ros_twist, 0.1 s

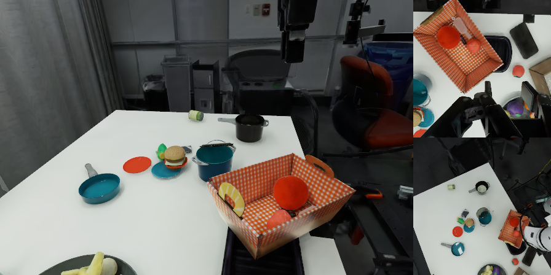R 421 70 417, -5 9 -99, 2 100 9, 44. Camera 488 421 473, 13 -87 -47, -99 -13 -3

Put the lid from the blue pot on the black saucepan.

twist: {linear: {x: 0.045, y: -0.113, z: -0.050}, angular: {x: 0.15, y: -0.01, z: 0.07}}
gripper: {position: 0.044}
